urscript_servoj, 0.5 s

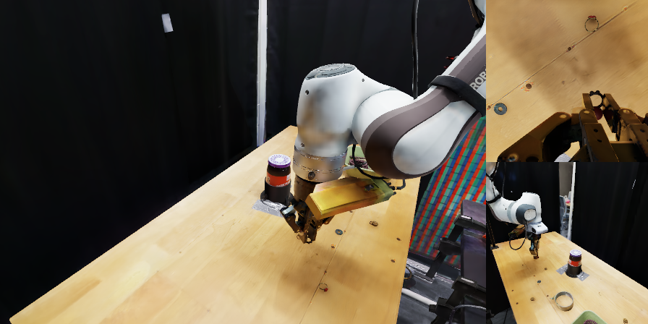R joints 21 22 8 -123 -6 146 65, 496 266 75, -1 -2 -100, 55 84 -2, 18. Camera 357 658 484, 55 -67 -50, -78 -63 -1
servoj([0.3595, 0.3891, 0.1323, -2.1522, -0.1079, 2.5431, 1.1359])
rq_move(202)

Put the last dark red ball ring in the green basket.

servoj([0.2467, 0.3156, 0.1139, -2.2541, -0.0621, 2.5951, 0.9822])
rq_move(255)
